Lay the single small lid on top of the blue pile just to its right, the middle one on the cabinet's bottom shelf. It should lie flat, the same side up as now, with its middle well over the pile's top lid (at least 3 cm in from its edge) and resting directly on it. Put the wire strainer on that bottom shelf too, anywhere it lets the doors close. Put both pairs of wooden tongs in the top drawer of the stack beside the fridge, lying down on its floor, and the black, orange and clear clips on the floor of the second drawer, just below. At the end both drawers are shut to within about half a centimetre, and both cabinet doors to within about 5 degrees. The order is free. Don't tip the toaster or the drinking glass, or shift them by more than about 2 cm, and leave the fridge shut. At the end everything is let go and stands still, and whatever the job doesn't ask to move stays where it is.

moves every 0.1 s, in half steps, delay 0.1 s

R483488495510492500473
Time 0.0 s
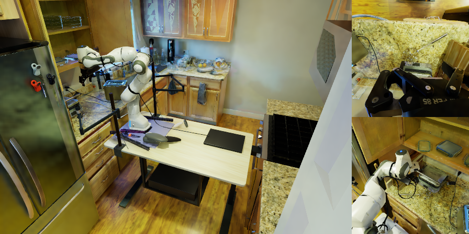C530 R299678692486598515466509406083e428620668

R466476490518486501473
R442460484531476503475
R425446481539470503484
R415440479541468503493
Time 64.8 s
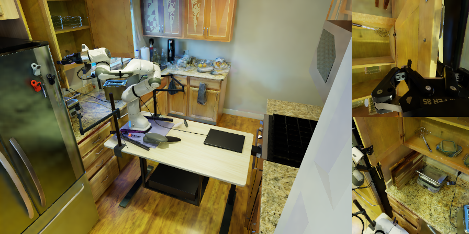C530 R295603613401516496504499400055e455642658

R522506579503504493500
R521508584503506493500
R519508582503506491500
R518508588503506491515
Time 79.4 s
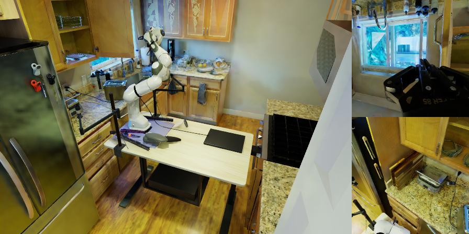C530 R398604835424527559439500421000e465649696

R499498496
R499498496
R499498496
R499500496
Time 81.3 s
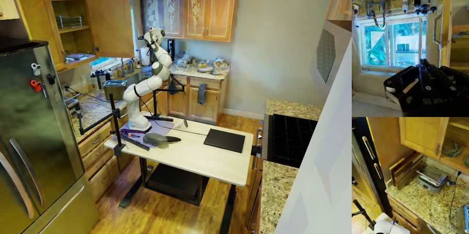C530 R398604835423526558440499420000e465649696

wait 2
R472502505
R443502508
R441502511
R428500509
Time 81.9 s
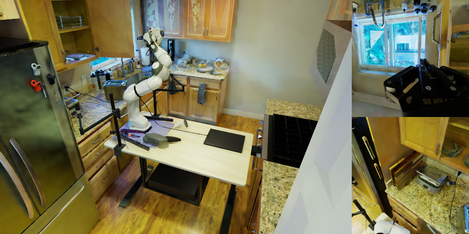C530 R394604835422525558441500420000e465649697

R424500506
R435500489496506499500
R451500474496506499500
R471502461493506497500
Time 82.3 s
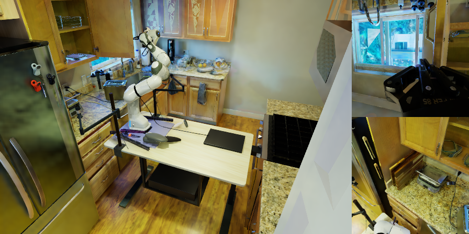C530 R384604834421523557442501419000e464648698

R483506448493506497500
R484506436493506497500
R483508426493504497500
R478508413494504499500
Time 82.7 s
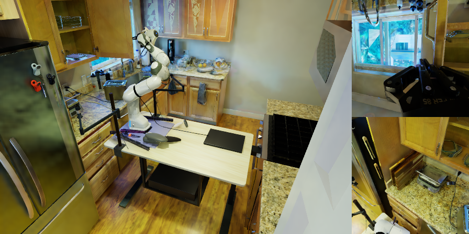C530 R381603827422525558441502420000e464647692

R472508403494502499500
R473508407494502501500
R468508404494502501500
R466508404492502501500
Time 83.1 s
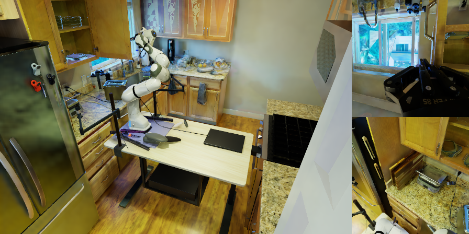C530 R378603815423526558440502420000e465647682

R468510410492502501500
R463510409492504499500
R461510409492504499500
R459510408491504497500
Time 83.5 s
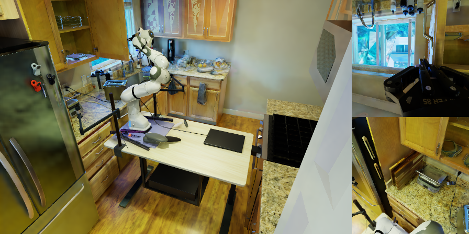C530 R373603802424528558440502420000e465649673

R469510430492504499500
R465510431490504500500
R461510432489506498500
R454510423489506498500
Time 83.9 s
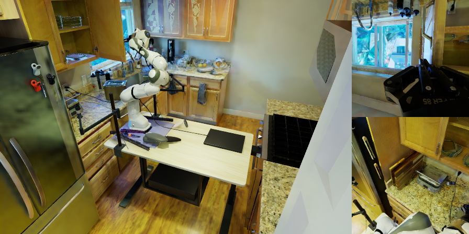C530 R368603791425529559439503421000e464650666

R463510440489506498500
R456510439489506498500
R452512438487508496500
R445512433487508496500
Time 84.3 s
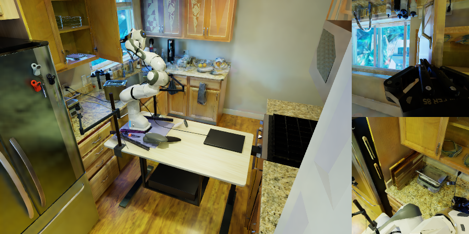C530 R362602781427531560437503422000e462650659

R456512447487506496500
R450512448487508496500
R446512449487508496500
R439510444487510496500
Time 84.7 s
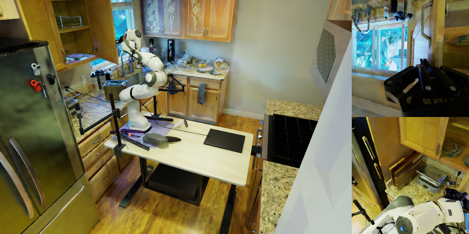C530 R355603772428533561436503423000e460650655

R452510460487510496500
R449510463487510494500
R445510463487512494500
R434508459484512493500
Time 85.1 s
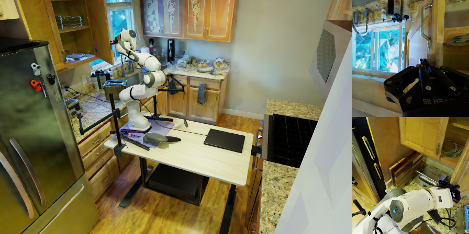C530 R345603763430536562434502425000e456648651

R448508471487512494500
R440508472487512494500
R437504475487512494500
R428502470485512495500
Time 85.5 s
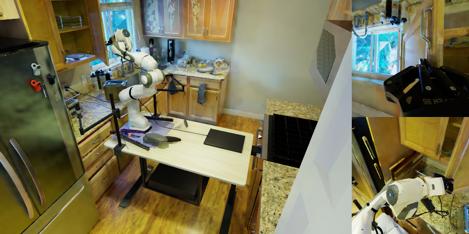C530 R336604756433539563432502426000e452645648

R443498480487510494500
R438496481487510494500
R432494482487510494500
R421492480487512494500
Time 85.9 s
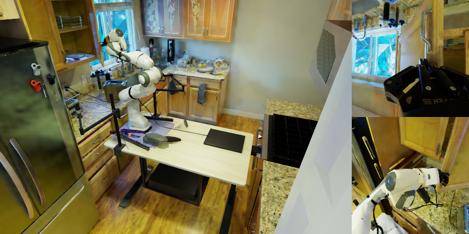C530 R326605750435542563431502428000e448641647

R437492487487510496500
R431492488487508496500
R425492489487506496500
R416492485487506496500
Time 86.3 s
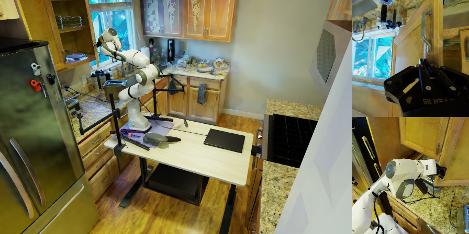C530 R316605746437545563430502429000e442636647

R433490490489506496500
R425490491487502496500
R420490494487500494500
R411490494487498494500
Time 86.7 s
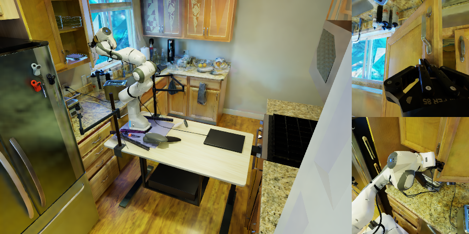C530 R305605742437547562431502428000e437631649

R428490497489498496500
R420490498487496496500
R414490499487496496500
R410488498487494496500
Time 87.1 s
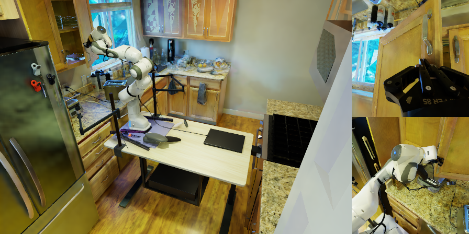C530 R295606741436550559433503425000e431626653

R404488499487492496500
R404490499487492496500
R413490500489494496500
R433490502489496498500
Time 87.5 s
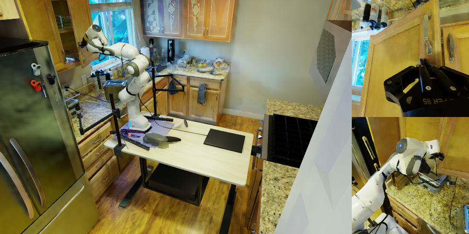C530 R283606740435553554437502422000e424621658

R443488502491496497500
R454488502491498497500
R458488502491498497500
R462490503491498497500
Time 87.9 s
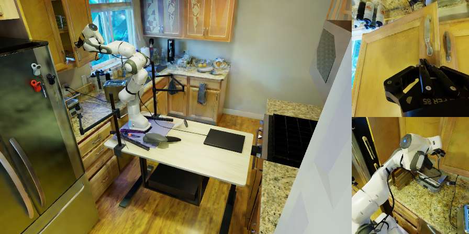C530 R276605740434554552440502420000e419618662

R466492502491498497500
R470492503491500497500
R472492503493500497500
R474494501493500497500
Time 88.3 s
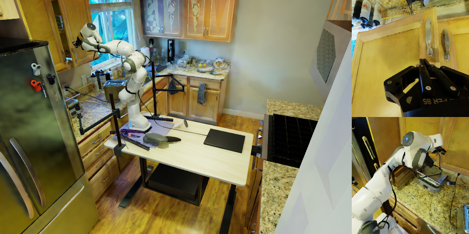C530 R272605740433555550441501419000e416617665

R478494502493500497500
R484494503493500497500
R489494504493500497500
R492494503493502497500
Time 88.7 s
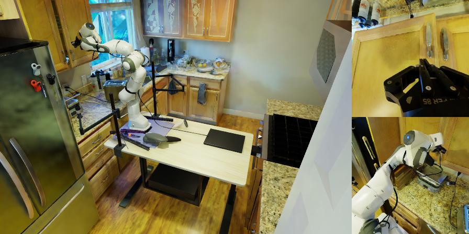C530 R269605740433555549442501419000e414616666

R494494503493502497500
R494496503493502497500
R494496503493502497500
R494496503
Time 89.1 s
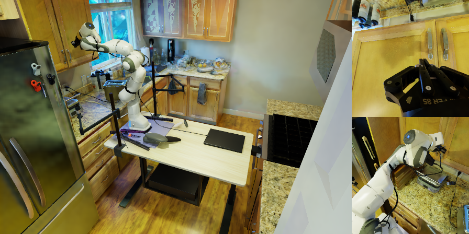C530 R269605740433556549442501419000e414616666

R494496501
R496498501
hold
hold
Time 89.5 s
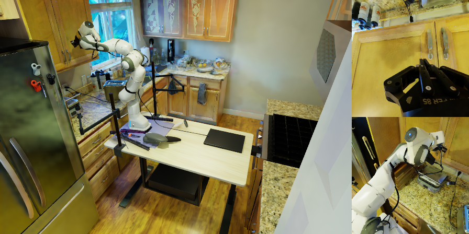C530 R268604740434558548441500419000e412615667

hold
hold
hold
hold
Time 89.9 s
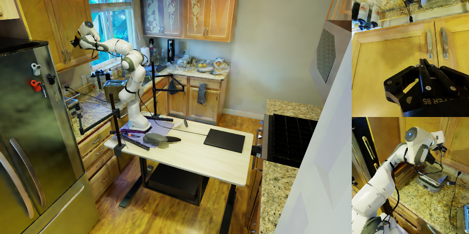C530 R268604740434558548441500419000e412615667

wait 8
R502504502
R502504502
R502504502
hold
hold
hold
